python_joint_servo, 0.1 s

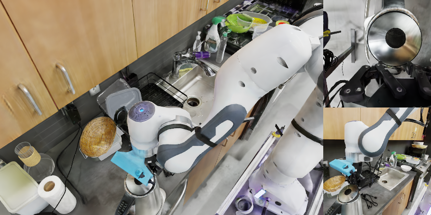R joints -3 1 42 -141 -3 142 126, 371 296 255, 1 -1 -100, 100 8 1, 50. Camera 86 558 1052, 42 -50 -76, -76 -64 0
arm.servo_j([-0.060, 0.013, 0.740, -2.466, -0.052, 2.471, 2.206])
arm.gripper.move(0.050)

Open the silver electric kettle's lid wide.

arm.servo_j([-0.031, 0.022, 0.755, -2.372, -0.067, 2.360, 2.266])
